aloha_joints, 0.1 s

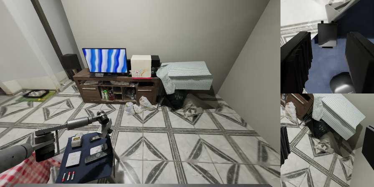R joints 156 12 -52 -108 107 128 8, 350 -515 763, 88 1 -47, 31 -77 57, 72. L joints 42 83 -36 -50 -47 69 51, 558 298 30, 6 6 -100, -98 21 -5, 32. Base. Camera 80 1 822, 81 1 -58, 0 -100 -1
[0.731, 1.447, -0.632, -0.867, -0.815, 1.203, 0.887, 0.45, 2.729, 0.204, -0.912, -1.879, 1.874, 2.228, 0.133, 1.00, 0.000, 0.000, 0.000]

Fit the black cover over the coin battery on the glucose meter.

[0.731, 1.455, -0.629, -0.847, -0.815, 1.191, 0.892, 0.43, 2.729, 0.204, -0.912, -1.879, 1.874, 2.228, 0.133, 1.00, 0.000, 0.000, -0.001]
